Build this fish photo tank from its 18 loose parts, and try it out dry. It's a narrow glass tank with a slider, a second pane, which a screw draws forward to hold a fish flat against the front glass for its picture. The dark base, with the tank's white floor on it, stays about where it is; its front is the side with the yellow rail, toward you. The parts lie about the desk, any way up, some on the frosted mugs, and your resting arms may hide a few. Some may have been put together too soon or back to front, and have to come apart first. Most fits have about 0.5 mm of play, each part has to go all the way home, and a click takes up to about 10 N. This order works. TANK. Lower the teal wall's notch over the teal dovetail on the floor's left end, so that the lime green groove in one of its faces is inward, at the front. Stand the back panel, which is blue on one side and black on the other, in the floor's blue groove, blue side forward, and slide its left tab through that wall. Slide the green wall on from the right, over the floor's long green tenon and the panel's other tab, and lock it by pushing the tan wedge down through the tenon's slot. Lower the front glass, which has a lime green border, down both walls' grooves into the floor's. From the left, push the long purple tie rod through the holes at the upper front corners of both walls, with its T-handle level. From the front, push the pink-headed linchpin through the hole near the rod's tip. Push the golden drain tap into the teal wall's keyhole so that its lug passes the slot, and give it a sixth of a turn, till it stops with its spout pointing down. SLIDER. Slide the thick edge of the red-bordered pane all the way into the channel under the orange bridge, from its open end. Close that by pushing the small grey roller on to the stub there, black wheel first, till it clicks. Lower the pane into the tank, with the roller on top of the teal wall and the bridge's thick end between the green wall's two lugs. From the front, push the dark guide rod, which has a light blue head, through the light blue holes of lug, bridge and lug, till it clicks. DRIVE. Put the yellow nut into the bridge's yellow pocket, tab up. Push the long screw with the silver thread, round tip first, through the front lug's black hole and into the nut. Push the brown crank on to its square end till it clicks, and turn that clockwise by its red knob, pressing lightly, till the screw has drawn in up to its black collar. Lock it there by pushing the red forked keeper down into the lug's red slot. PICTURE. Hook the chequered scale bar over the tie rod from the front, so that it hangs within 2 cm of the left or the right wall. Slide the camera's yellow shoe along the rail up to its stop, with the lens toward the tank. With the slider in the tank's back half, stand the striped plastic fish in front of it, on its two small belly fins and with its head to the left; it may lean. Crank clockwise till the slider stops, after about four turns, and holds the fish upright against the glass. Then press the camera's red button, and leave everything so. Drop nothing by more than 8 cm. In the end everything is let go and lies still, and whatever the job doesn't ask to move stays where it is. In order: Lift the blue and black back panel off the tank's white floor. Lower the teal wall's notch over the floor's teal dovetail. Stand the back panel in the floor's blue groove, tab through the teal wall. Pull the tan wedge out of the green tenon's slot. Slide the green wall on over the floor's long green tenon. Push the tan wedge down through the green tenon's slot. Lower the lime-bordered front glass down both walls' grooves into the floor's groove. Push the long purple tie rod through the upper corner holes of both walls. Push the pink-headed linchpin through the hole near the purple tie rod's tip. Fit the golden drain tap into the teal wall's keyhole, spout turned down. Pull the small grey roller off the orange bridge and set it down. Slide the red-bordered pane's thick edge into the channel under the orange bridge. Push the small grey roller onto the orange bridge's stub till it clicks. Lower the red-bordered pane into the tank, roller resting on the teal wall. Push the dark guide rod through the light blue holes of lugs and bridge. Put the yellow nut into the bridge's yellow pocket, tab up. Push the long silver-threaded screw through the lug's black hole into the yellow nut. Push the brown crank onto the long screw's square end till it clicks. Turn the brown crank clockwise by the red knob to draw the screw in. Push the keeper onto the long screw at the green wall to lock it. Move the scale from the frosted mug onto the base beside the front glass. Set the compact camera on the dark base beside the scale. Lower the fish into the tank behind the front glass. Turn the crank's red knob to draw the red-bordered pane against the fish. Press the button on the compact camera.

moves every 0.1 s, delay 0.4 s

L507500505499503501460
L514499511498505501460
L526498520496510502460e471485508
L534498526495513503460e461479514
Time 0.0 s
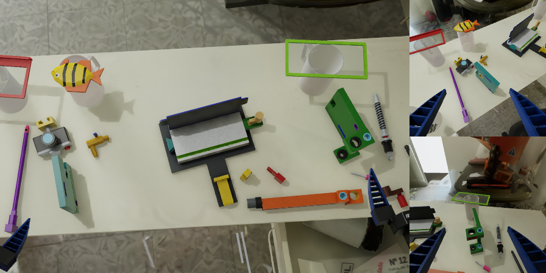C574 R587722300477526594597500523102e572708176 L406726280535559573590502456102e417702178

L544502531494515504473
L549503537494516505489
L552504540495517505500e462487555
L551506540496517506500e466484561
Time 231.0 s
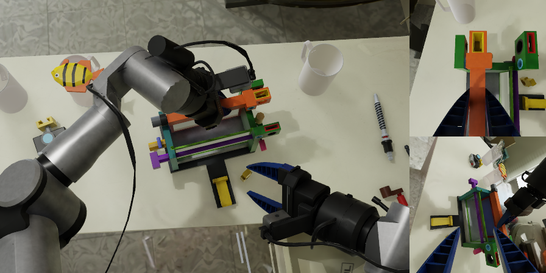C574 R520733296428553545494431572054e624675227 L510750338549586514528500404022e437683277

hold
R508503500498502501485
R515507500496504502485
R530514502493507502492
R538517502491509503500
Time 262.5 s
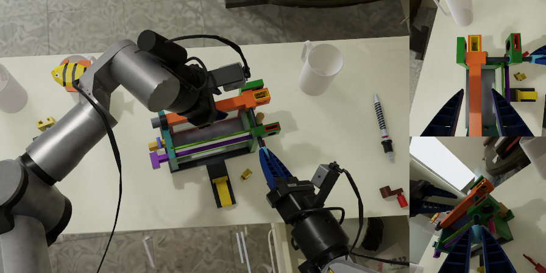C574 R528748313455521587568571518015e611696226 L507742336549586513526500403045e432681277

L496500502
hold
hold
hold
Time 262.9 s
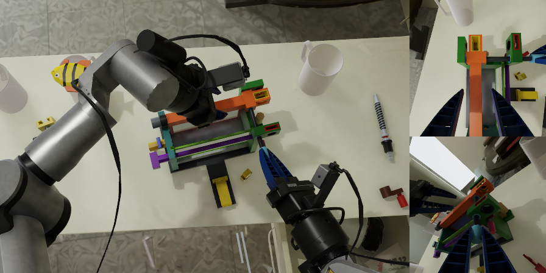C574 R528748313455521587568571518015e611696226 L506741337549586513527500404045e432681277

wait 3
R499500502
R499500505500500498490
R498500505
R498500505
R498500505
R498500504
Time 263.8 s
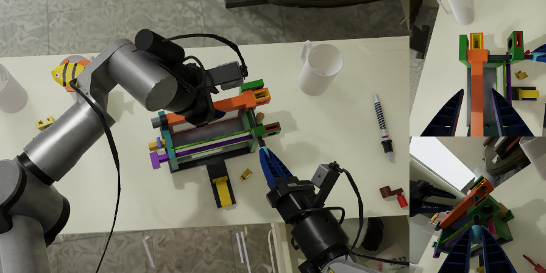C574 R528748314455521587569571518015e611696226 L506742337549586514527500404045e431680277

R499500502
hold
hold
hold
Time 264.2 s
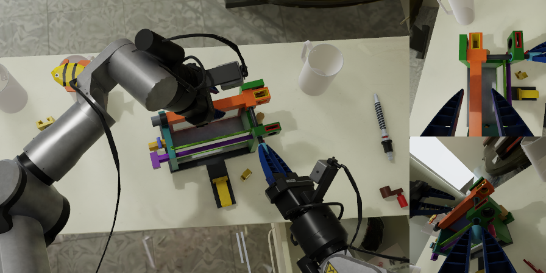C574 R528748316456522587569570518015e610696227 L506742337549586514527500404045e431680277

R499500502
R499500503
R499500504
R499500505501500501490
R499501503
hold
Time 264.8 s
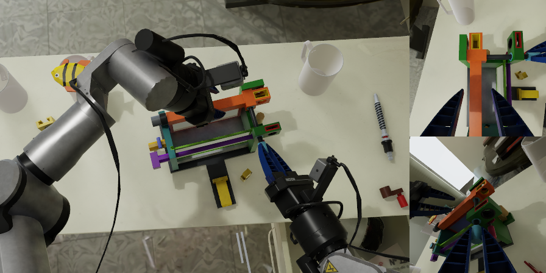C574 R528748316456522587569570518016e610696228 L506741337549586514527500404045e431680277

hold
hold
R499500503
R499500505
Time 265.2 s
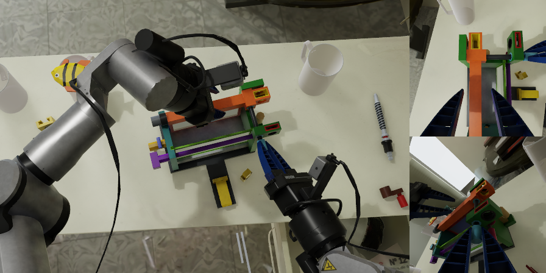C574 R527748318455521587569570519016e609697228 L506741337549586514527500404045e431680277

R499499506
R499500504
R499500504
R498500504
R499500503
R500500503
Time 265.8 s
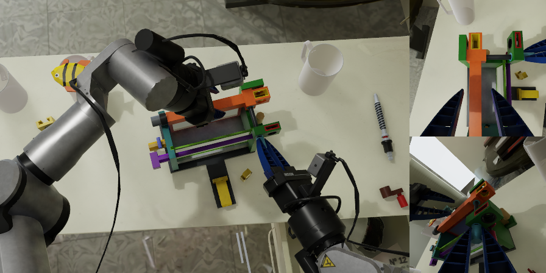C574 R527748319455521587568571518016e609697229 L506741337549586514527500404045e431680277

R500500500
R500500500
hold
hold
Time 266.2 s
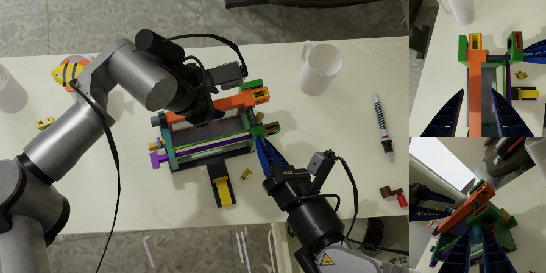C574 R527748320455521587568571518016e609697229 L506741337549586514527500404045e431680277

R500500500500500500524
R500500500500500500524
R500500500500500500518
hold
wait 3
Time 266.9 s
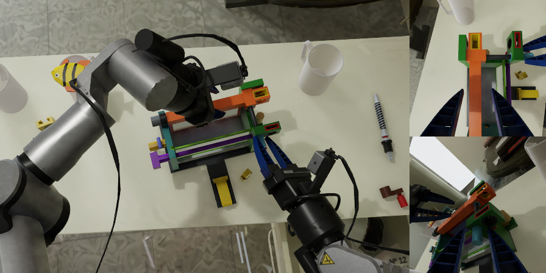C574 R527748320455520587569570519037e609697229 L506741337549586514527500404045e431680277

R505499491
R509497482
R512498477
R512497477
R507502485500498496500
R502507492501495492500
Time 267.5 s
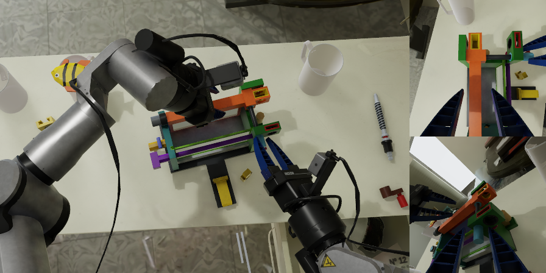C574 R527747319455520587569570519038e609697229 L506741337549586514527500404045e431680277

R498510493503491487500
R497513493504489483500
R496518491505486478500
R495521489506484475500e503493508
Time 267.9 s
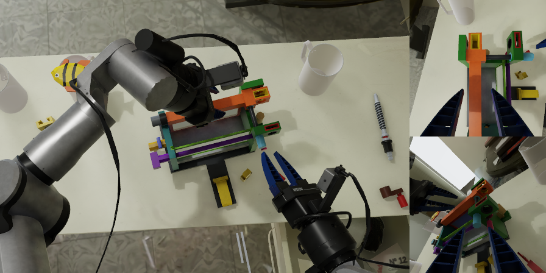C574 R531746311455521587570569520038e613693224 L506741337549586514527500404045e431680277

R496521489507483476500e502493509
R497520490507483478500
R498519492506485480500
R498516493505486483500
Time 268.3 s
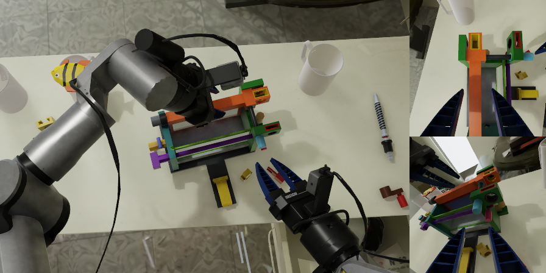C574 R528753307447531579582543538038e615690228 L506741337549586514527500404045e431680277

R498513494504488487500
R500511496503491489500
R500508497502494493500
R500504498501496496500
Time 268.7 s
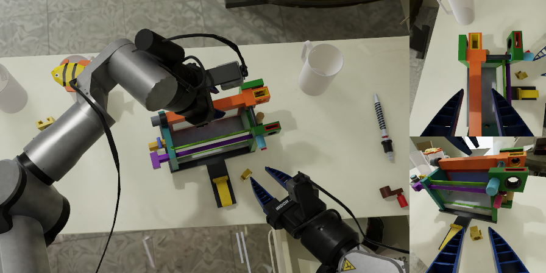C574 R527761304442542570580516558038e616687232 L506741337549586514527500404045e431680277

R501503499500498498500
hold
hold
hold
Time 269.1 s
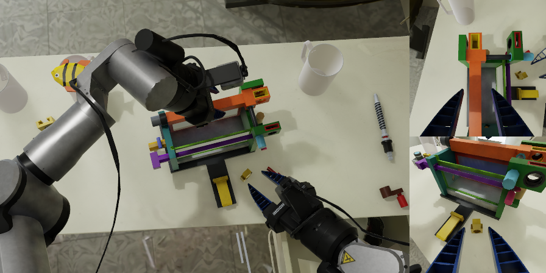C574 R526765302440549563572501569038e615685237 L506741337549586514527500404045e431680277

hold
R497504504
R492507508
R487508511
R486509512
R489508509
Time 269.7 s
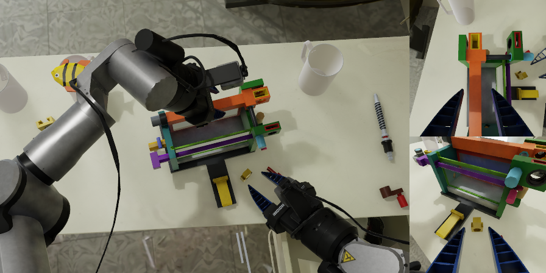C574 R526766302439549562571500570038e615685238 L506741337549586514527500404045e431680277

R492505506
R495503503
R497502501
R498502500500500499467
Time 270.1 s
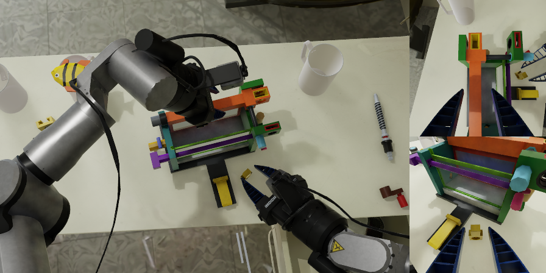C574 R522769306439549562572500570038e611688241 L506741337549586514527500404045e431680277

R499501499500500499467
R498499499501499500482
R499500499500499500490
R500501500499500500490
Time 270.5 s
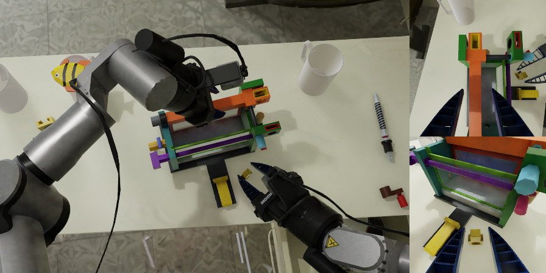C574 R521771308439549562572500570038e609690242 L506741337549586514527500404045e431680277

R499500500500500500490
R499492500
R499485499
R500480501
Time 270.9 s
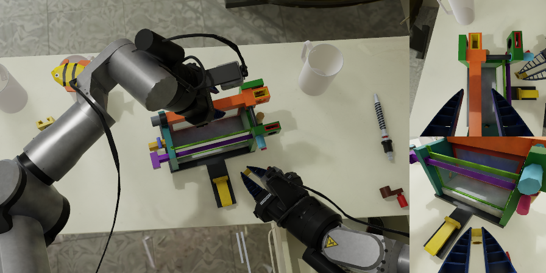C574 R521771308440550562571499570016e609689243 L506741337549586514527500404045e431680277

R500481500
R500488500
R500496500
hold
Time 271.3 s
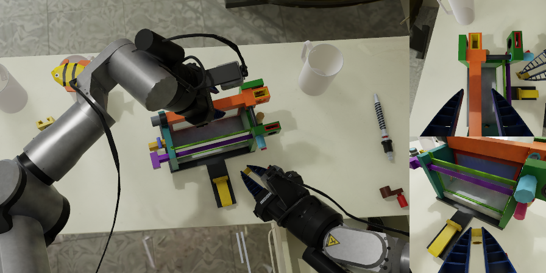C574 R520768307440550562572499570016e610688244 L506741337549586514527500404045e431680277

hold
R498491503500502501490 L493498494
R496482505501504501490 L485496489
R492467509501506502490 L473497480
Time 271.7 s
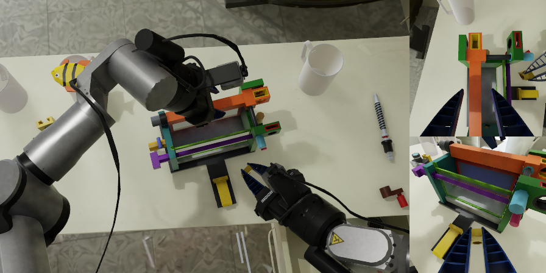C574 R520763307439550562571499570015e612684245 L506741337549586514527500404045e430680276

R491458511501509503490 L465497472500500499500
R488450525502510503490 L455499464
R486448534501511503490 L450499460499500499500
R492450547502512502490 L450499458
R497458551502512501490e485489522 L451499458e458493453
